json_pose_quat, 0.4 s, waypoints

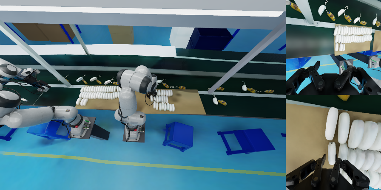R 355 -476 27, -18 -2 -98, 13 -99 0, 39. L 250 579 305, 0 -31 -95, 0 -95 31, 90. Camera -237 -406 1084, 51 3 -86, 6 -100 0
{"right": {"position": [0.355, -0.476, 0.027], "rotation": [0.005, 0.994, 0.066, -0.091], "gripper": 0.039}, "left": {"position": [0.250, 0.579, 0.305], "rotation": [0.155, 0.988, 0.002, -0.001], "gripper": 0.090}}

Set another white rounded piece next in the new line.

{"right": {"position": [0.357, -0.477, 0.030], "rotation": [0.006, 0.994, 0.064, -0.090], "gripper": 0.040}}
